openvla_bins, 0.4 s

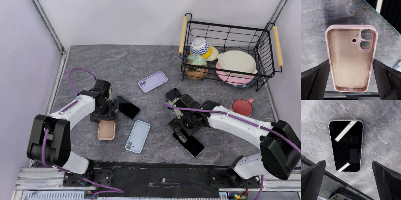R 164 140 948, -17 29 94, 75 -58 31, 85. L -201 94 1019, 4 26 96, 100 -3 -3, 76. Camera 973, -3 -50 -87

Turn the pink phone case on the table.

125 144 150 129 126 125 255 125 132 134 126 100 82 221
